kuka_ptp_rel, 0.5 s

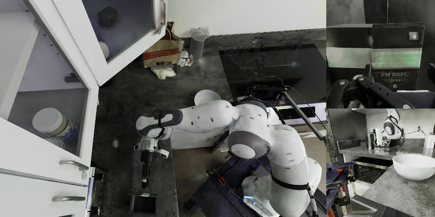R joints 7 44 21 -101 58 91 -51, 377 449 132, -72 68 -12, -8 9 99, 88. Camera 291 417 1031, 35 -30 -89, -64 -77 0

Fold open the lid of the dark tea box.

PTP_REL {A1 -0.74, A2 -1.23, A3 0.18, A4 0.19, A5 -0.05, A6 -1.07, A7 1.07}
